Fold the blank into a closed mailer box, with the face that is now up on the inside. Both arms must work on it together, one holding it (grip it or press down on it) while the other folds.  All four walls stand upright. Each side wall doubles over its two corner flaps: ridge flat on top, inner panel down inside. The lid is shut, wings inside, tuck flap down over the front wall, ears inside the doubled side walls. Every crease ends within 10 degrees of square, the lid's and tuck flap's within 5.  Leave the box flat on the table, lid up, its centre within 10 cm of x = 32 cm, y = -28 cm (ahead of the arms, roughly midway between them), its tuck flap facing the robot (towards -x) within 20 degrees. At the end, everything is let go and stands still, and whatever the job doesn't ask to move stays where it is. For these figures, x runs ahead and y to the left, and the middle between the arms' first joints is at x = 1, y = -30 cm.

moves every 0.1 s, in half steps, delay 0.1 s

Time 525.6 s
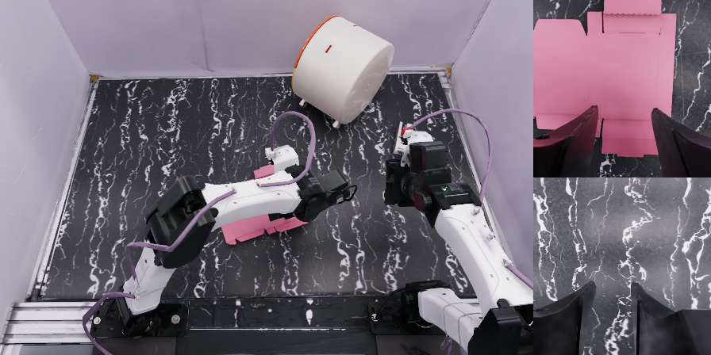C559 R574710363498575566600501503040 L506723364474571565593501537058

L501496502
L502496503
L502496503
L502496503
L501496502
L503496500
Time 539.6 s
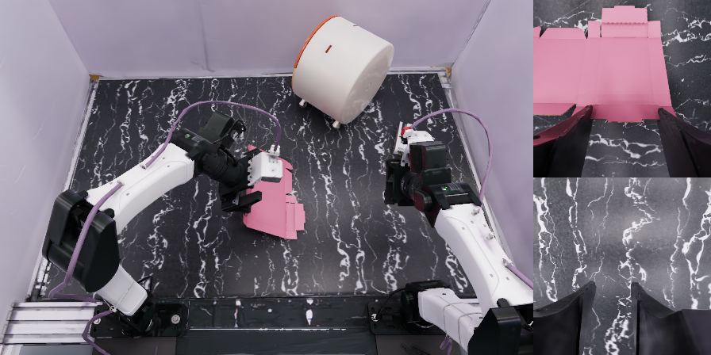C559 R574709364498575566600501503040 L492708359562579501498502400069

L532482497489486551490
L528486502492486547490
L533490502494488536490
L529496499495486528490
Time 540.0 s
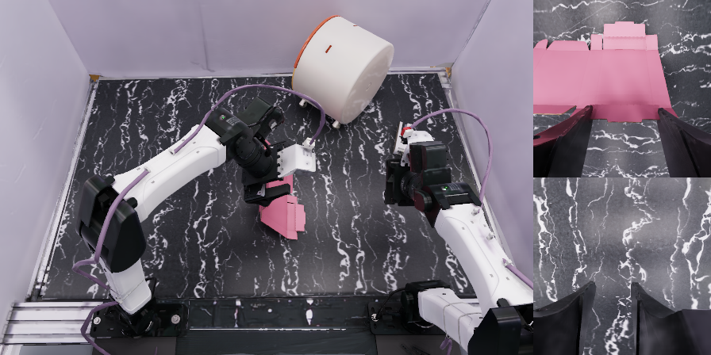C559 R574709364498575566600501503040 L502702359549587499498500400069

L516502501495488521490
L505506507497488517490
L492514503498490514490
L489514508499490513490
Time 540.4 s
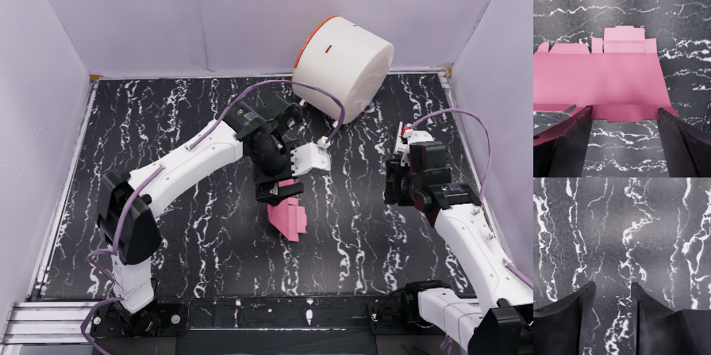C559 R574709364498575566600501503040 L506700358544590498500498400069

L468520510500492497490
L444530510501492480490
L424544507502494467490
L422530511506496452490
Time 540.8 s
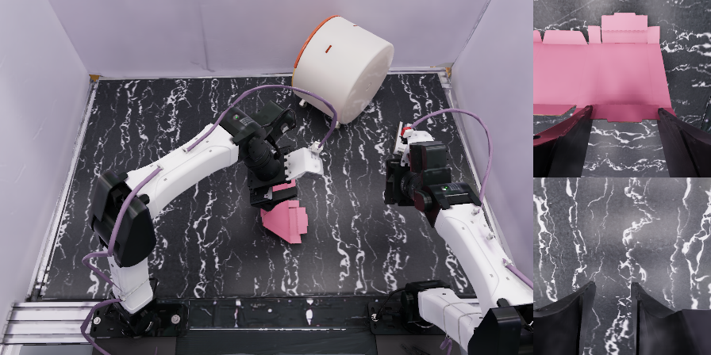C559 R574709364498575566600501503040 L499706357544590496504494400069

L468500517514502454490
L484508516513508449490
L486526515512510448490
L487530506507510458490
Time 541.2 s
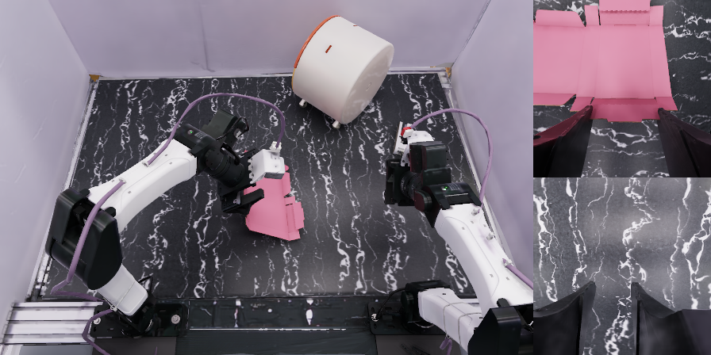C559 R574709364498575566600501503040 L488710357559581500507494400069

L481534511510506462490
L493530515514510461490
R472504495 L493540507512510468490
R443508491 L489542508510508479490
